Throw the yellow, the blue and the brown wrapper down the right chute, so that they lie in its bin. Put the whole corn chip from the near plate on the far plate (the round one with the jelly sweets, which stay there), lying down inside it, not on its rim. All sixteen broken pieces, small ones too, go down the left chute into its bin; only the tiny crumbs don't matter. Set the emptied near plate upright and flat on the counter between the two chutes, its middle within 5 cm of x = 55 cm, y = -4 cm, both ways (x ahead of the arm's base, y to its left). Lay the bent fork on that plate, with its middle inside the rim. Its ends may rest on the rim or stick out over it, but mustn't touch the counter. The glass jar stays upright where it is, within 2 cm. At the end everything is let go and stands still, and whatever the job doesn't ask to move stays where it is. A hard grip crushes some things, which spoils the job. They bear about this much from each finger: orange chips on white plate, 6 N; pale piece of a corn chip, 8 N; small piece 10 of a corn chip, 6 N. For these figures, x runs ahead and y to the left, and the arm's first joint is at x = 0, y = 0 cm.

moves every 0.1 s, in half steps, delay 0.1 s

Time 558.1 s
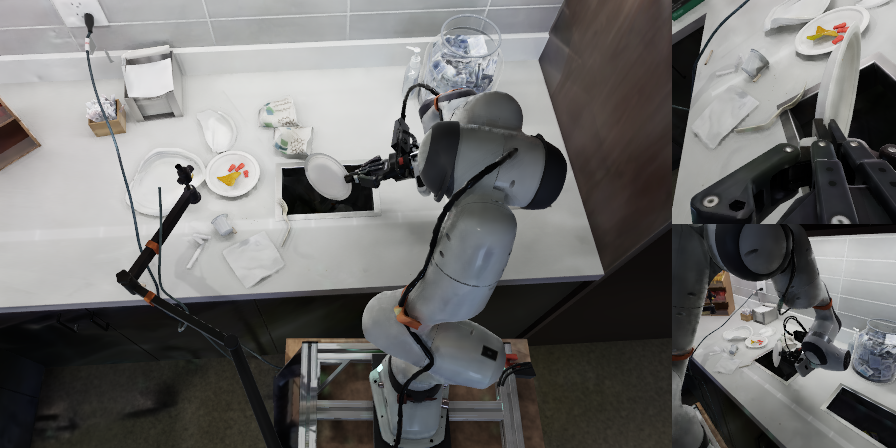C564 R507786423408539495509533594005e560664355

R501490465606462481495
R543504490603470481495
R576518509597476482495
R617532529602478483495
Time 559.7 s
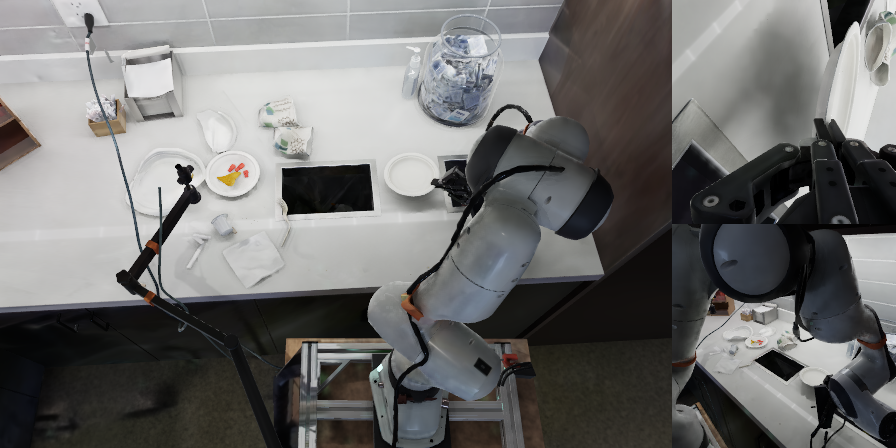C564 R568803433424550541457414526005e580670352

R507546522509500501495
R507536522507500500495
R509528520507500500495
R509520520507500500495
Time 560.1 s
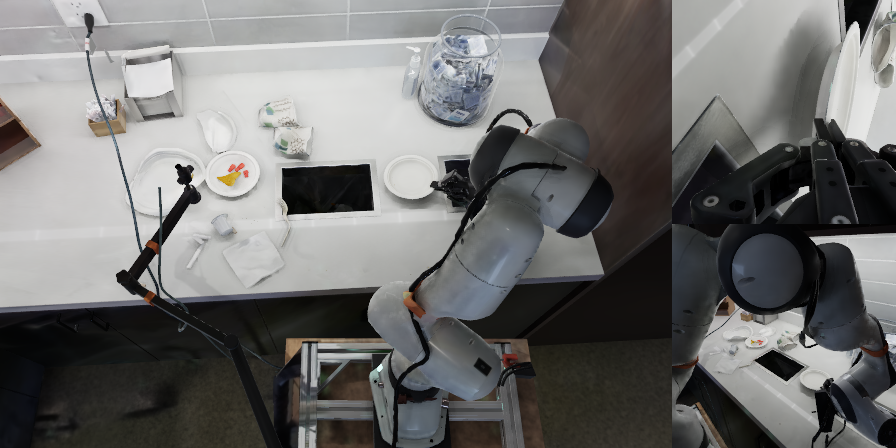C564 R568807433424550541457413524005e581672355

R509516520
R508516517
R506516516
R506516513503502502517
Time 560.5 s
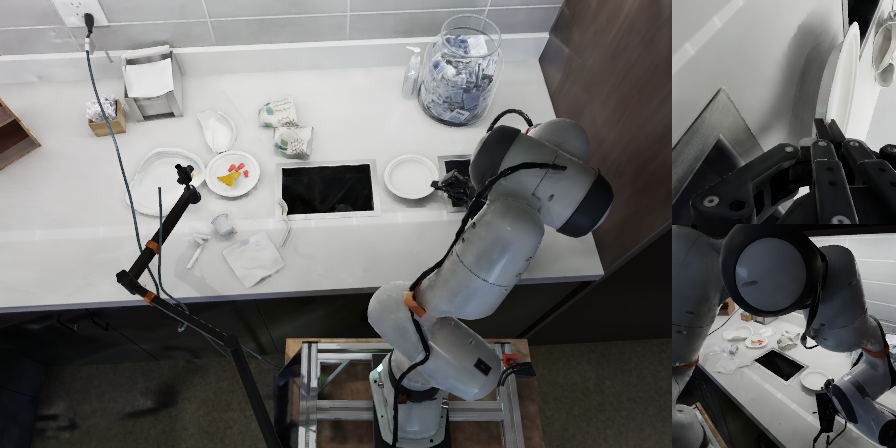C564 R568807434424549542456413523005e582673355

R503512509502502501517
R501506506502500501516
R501500503500500500507
R500496500
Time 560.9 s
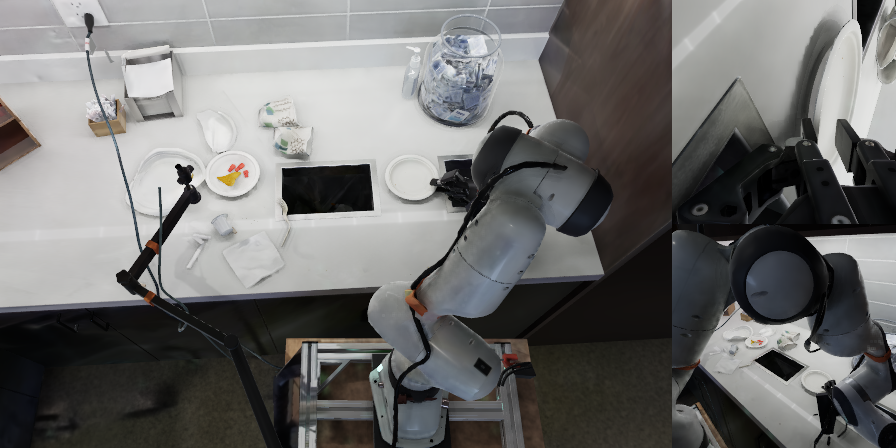C564 R569810435424549543457413522022e583675357

R498494499
R498494499
R498494499
R498494499
R497494498
R499494497
R499494497
R498494496
R498496496
R498496496
R496498495
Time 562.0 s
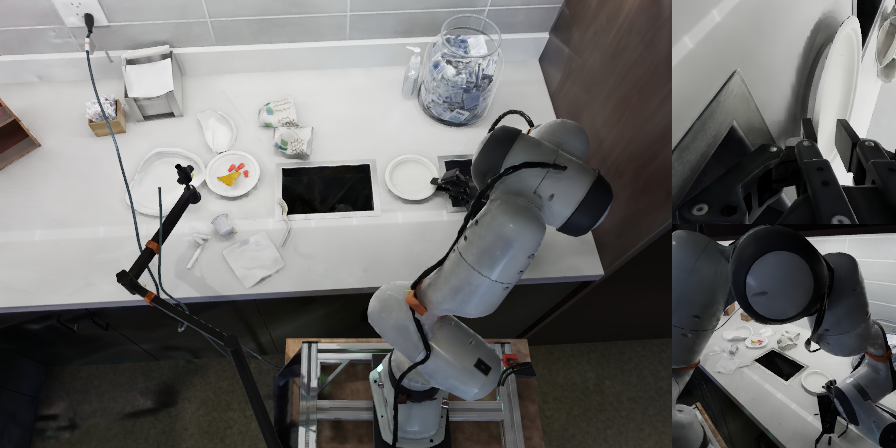C564 R569809436424549543456413522022e583675356

R496498495
R498500496
hold
hold
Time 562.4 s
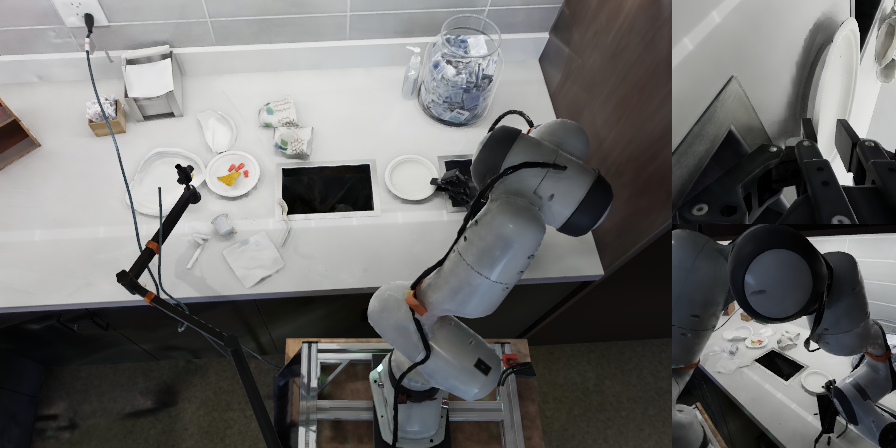C564 R569809435424549543457413522022e583675356

hold
R508496495
R515490491
R524482485
R532476480
R534450477
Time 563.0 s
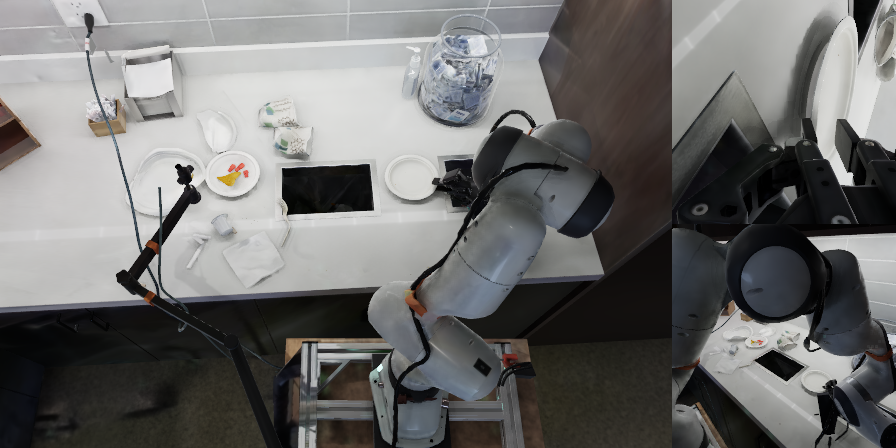C564 R571807434424549543457413523022e583673354

R534426477
R514418475501494496540
R494418472500490488540
R441446466500478474537
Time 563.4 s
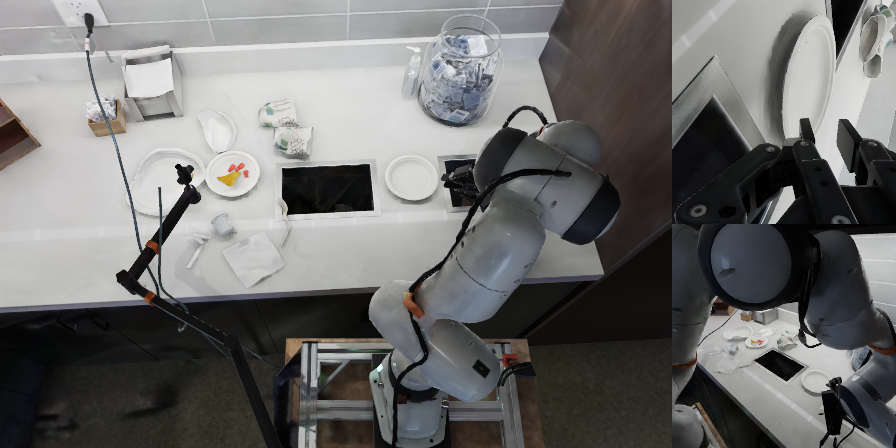C564 R575797432424549543456413521033e579668350

R396472461499468461528
R353496459499458447519
R328508457500450438510
R321510453501446432500
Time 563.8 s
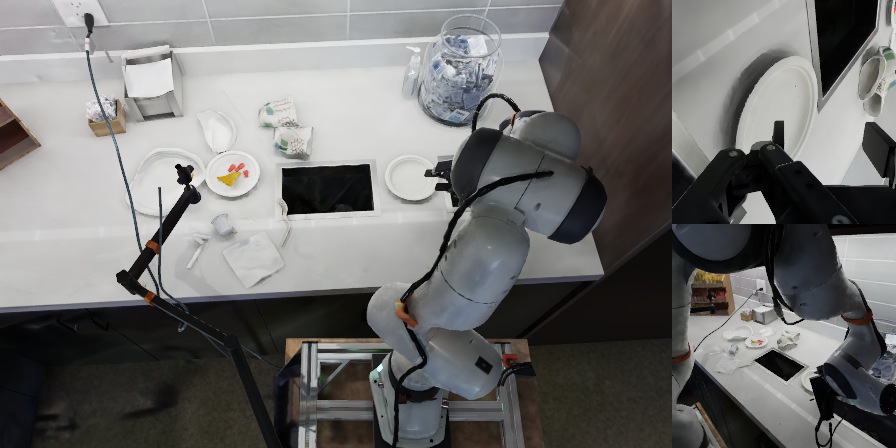C564 R556794428428564528437423512062e567659344

R326508451504444428500
R334506451505446429500
R339502455504446431500
R341502458506448432500
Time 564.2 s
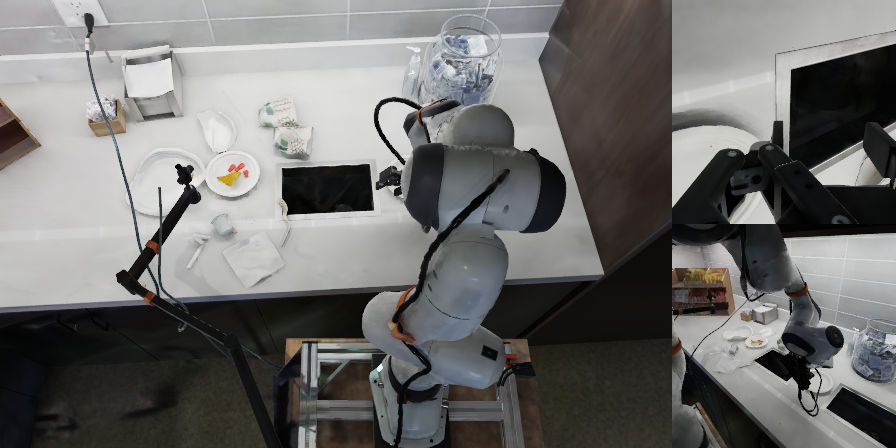C564 R527796420449585509414450489061e550653338

R340502463507448435500
R342504468508450441500
R387504483507466459500
R391506488508468462500
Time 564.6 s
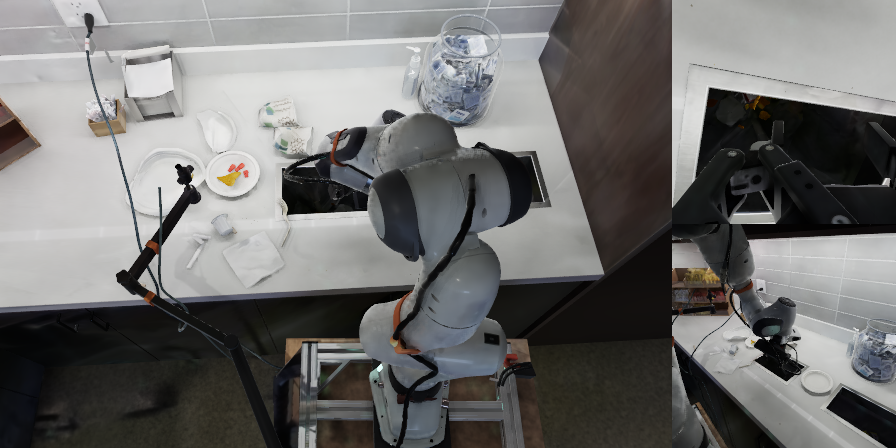C564 R505796414475597500409476467061e540651334

R431506500506478473500
R401512498503478473500
R367518495503476473500
R352526492499480480500
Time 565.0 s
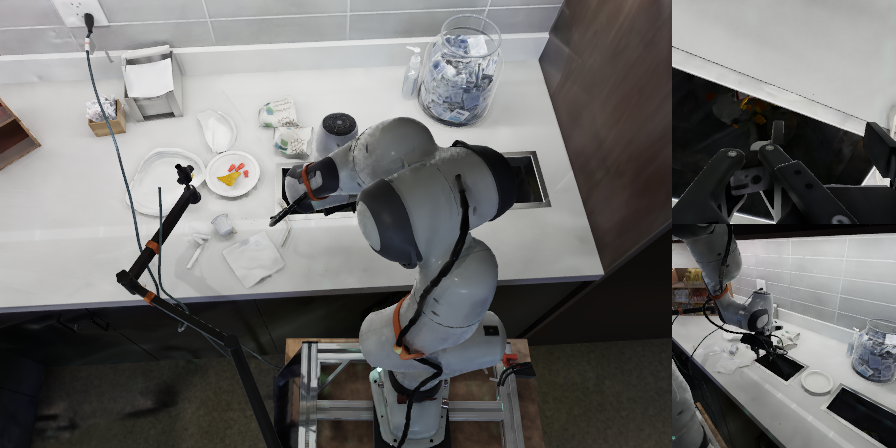C564 R492796410492600501411493454061e536652334

R352532492497486486500
R389534502495492492500
R424532510496496495500
R459526519
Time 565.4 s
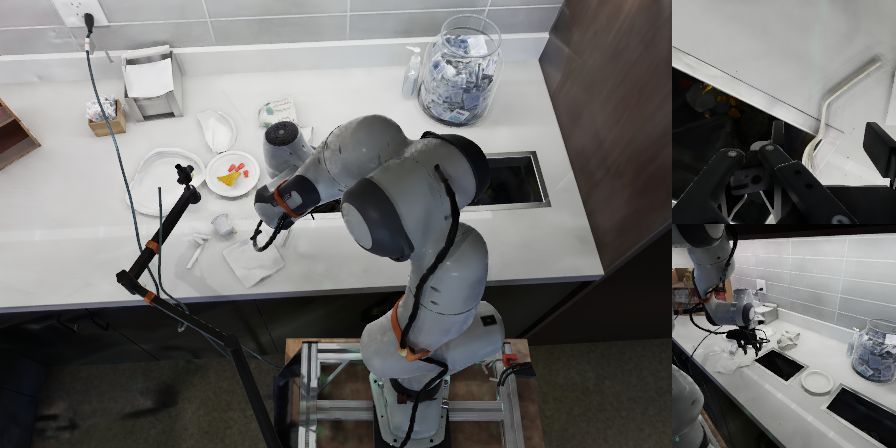C564 R471798405499600501415500448061e530655339

R480520520
R490516520
R492512516
R490512512
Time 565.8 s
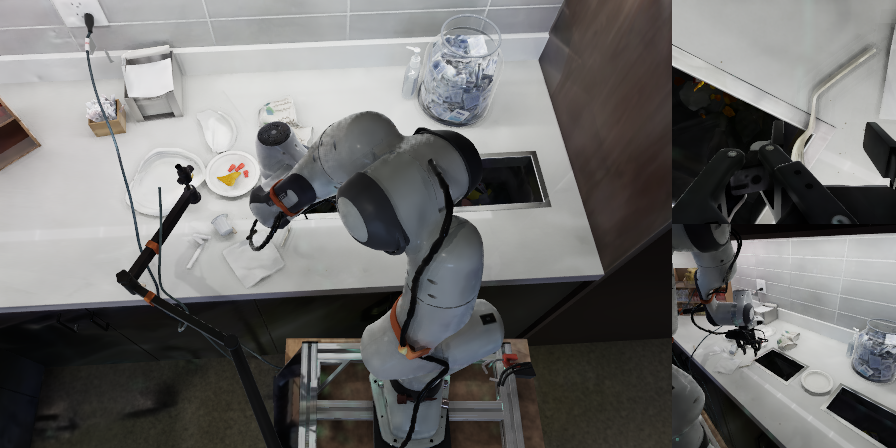C564 R470799406499600501415500448061e529656342

R489510510
R491508506
R495506504
hold
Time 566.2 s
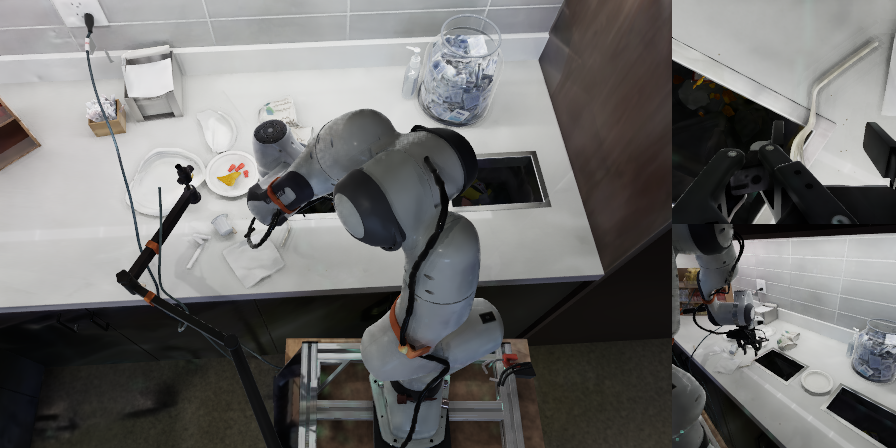C564 R468801408500600500415500447061e528657344

hold
R503498499
R502496497
R502496497
R502496497
R502496497
R502496497
R502496497
R502496497
R502496497
R502496497
R502498497
R502498497
